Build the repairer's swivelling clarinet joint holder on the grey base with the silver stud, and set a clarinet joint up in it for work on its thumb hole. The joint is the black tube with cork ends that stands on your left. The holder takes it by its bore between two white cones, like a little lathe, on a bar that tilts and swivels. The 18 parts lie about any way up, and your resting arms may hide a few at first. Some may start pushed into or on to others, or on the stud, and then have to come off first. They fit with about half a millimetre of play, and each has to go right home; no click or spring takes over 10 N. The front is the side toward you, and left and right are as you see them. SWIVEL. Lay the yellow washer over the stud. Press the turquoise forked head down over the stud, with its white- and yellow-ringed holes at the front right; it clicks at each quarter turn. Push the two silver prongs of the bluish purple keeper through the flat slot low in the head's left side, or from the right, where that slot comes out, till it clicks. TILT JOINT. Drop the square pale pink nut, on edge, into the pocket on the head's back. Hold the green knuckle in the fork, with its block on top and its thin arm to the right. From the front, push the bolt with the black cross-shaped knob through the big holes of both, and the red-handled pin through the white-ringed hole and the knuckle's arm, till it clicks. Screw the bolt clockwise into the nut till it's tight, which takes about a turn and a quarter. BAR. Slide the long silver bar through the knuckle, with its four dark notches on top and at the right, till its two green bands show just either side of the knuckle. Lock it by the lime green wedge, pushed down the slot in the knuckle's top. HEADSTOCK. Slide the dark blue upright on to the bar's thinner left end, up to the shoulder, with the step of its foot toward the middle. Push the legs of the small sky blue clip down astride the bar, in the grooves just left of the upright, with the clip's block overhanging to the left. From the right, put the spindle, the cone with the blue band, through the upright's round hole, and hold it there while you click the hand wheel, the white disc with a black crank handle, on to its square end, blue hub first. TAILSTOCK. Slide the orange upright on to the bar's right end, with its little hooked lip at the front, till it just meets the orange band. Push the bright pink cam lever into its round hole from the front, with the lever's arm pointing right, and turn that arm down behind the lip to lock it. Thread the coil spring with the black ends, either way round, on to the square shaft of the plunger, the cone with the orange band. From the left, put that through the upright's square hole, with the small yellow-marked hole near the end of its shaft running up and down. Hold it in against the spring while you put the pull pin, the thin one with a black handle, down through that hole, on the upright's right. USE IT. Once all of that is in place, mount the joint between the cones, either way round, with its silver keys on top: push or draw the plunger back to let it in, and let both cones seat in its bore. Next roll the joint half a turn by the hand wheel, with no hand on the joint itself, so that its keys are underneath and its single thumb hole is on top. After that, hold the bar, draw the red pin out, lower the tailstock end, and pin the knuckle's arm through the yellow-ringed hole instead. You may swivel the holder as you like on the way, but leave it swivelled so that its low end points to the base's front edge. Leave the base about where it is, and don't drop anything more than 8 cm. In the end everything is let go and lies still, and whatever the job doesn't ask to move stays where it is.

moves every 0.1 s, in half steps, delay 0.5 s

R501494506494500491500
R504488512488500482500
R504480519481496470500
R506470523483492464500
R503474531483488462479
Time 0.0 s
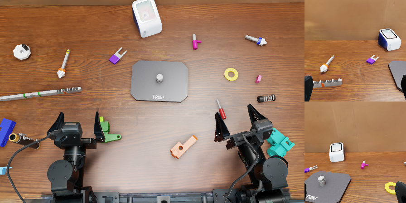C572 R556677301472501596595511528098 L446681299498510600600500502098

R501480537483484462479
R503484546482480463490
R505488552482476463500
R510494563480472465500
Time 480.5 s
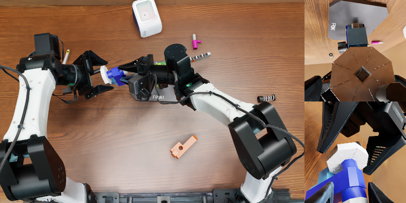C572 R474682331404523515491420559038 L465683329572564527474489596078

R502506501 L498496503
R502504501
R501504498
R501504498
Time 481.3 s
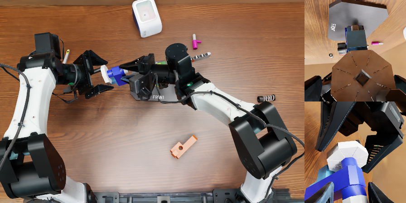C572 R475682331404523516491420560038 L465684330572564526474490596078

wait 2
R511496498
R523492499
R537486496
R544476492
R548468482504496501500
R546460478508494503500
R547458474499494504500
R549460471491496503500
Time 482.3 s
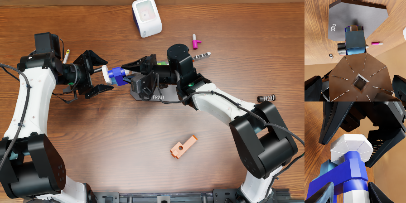C572 R477684332405524517491421561038 L465684330572564526474490596078

R538468473476502503509
R524472475468506505509
R508478474461508505505
R503484475454510503500
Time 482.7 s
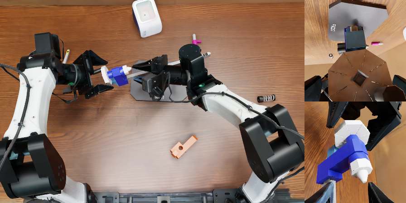C572 R486684332406526520492423564038 L465684330572564526474490596078

R502484479456514501500
R501482484457516502500
R502478489458518501500
R503480488457520499500
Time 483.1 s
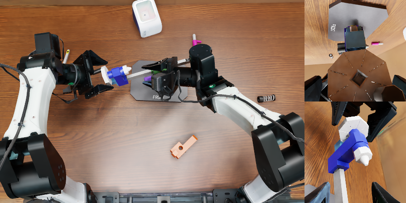C572 R492684330407530520494433574046 L465684330572564526474490596078

R502476489458520501500
R500470493463522501500
R498468492464522502500
R498466492464522502500
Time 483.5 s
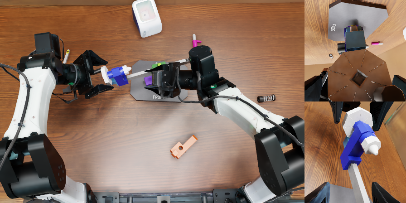C572 R494687327409537519500456590046 L465684330572564526474490596078

R499468487463522501500
R497468486463522501500
R496464488466524501500
R495462489467524502500
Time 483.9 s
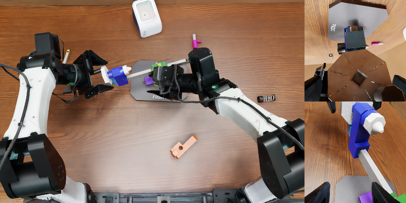C572 R497691325413546518511481598046 L465684330572564526474490596078

R497462491467524502500
R498464489467526502500
R498464489468526500500
R499464487468526500500
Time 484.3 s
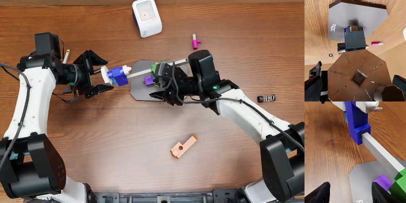C572 R499694323418554517524505597046 L465684330572564526474490596078

R501466488470528499500
R501466488471528500500
R499466487472528498500
R500468486471530497500
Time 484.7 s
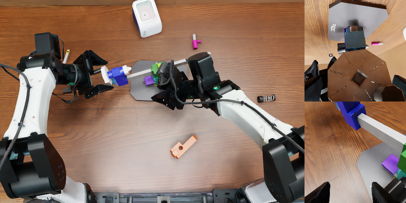C572 R502697320423562515538526589046 L465684330572564526474490596078

R502470487471530497500
R503470488473530496500
R503470488473532496500
R505470486476532496500
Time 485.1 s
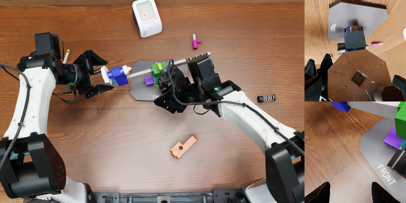C572 R505699316429569512553542573046 L465684330572564526474490596078

R506472485475532495500
R507476483475534495500
R508482481474534492500
R509484480474534492500
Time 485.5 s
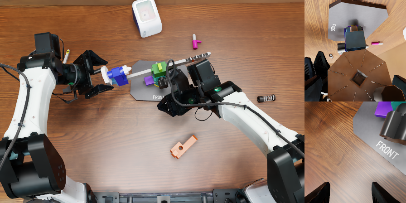C572 R508702312435576508567552553046 L465684330572564526474490596078

R510488478475534490500
R513488477476536489500
R515490474476536489500
R518494471475536487500
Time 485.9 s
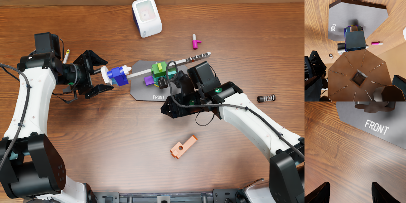C572 R512704308442581505579554529046 L465684330572564526474490596078

R520498468474536485500
R522500464475538483500
R523500467477538484500
R525498466478538483500
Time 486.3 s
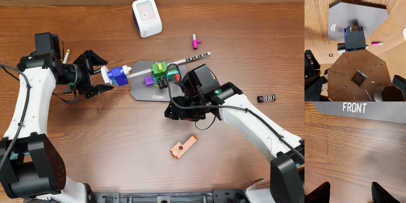C572 R515706304449586500586551504046 L465684330572564526474490596078

R525498466478538480500
R525498466478538480500
R527496468480540479500
R527496468483538479500
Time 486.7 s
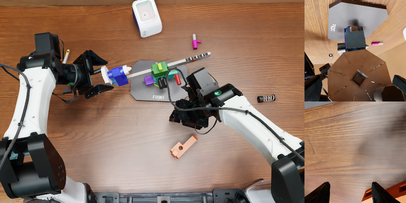C572 R520708299458590495589541479046 L465684330572564526474490596078

R519492476490528486500
R514490480492524487500
R515490479492520487500
R515490479492520487500
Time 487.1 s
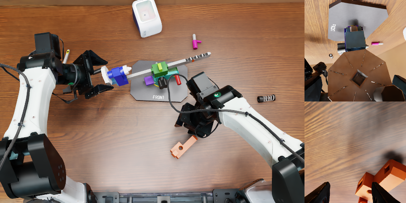C572 R524710294467594489586525456046 L465684330572564526474490596078

R511490483495516489500
R511490483497514491500
R510490482497512491500
R510490482497512491500
